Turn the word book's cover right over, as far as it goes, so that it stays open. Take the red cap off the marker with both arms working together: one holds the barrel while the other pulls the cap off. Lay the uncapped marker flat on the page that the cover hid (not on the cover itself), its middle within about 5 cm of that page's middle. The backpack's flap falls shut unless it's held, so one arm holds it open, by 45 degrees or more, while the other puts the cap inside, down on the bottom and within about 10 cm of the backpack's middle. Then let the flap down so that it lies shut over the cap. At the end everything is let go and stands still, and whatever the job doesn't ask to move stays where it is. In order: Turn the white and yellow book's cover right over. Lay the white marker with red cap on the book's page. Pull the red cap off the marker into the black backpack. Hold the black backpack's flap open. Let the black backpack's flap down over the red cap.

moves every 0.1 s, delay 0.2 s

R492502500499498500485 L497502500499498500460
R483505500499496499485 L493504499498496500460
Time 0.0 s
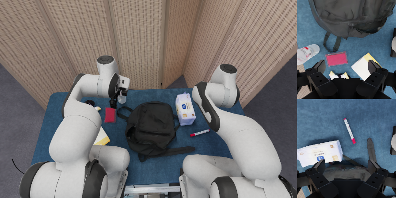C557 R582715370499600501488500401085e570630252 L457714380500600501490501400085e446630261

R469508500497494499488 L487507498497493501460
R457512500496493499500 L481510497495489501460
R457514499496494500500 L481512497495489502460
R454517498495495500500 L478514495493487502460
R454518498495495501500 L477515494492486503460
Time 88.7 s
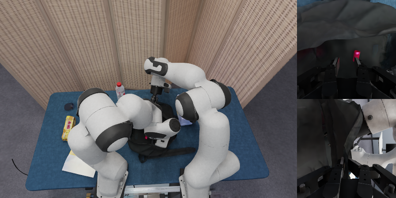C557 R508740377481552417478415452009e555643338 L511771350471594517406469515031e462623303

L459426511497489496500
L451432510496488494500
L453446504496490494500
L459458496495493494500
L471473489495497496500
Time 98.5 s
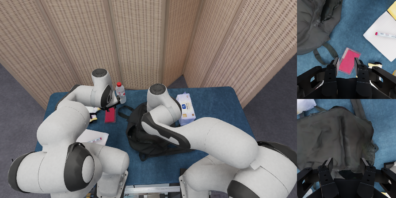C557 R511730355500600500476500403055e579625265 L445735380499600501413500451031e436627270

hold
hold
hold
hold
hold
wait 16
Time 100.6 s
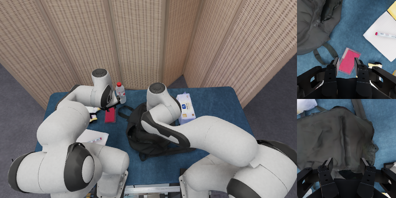C557 R511730356501600500476500403055e578625266 L445735380499600501413500451031e436627270

hold
hold
hold
hold
hold
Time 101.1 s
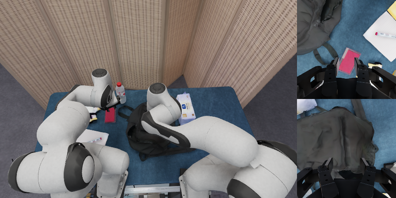C557 R511730355501600500476500403055e579625265 L445735380499600501413500451031e436627270

done
